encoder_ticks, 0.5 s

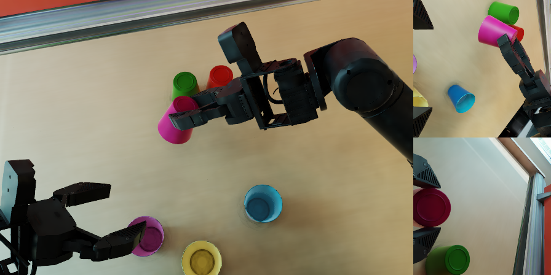R joints -38 -35 34 -110 -94 63 -22, 462 22 140, 30 70 -65, 64 -65 -41, 61. L joints 31 65 33 -143 83 60 -20, 284 140 172, 20 -75 -63, -75 -53 40, 107. Camera 159 38 771, 35 -7 -93, -21 -98 0
1620,1648,2434,801,973,2767,1799,61,2399,2786,2419,419,2991,2726,1822,107

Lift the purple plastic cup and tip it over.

1528,1690,2503,805,1035,2866,1766,50,2494,2769,2498,289,2794,2761,1744,108
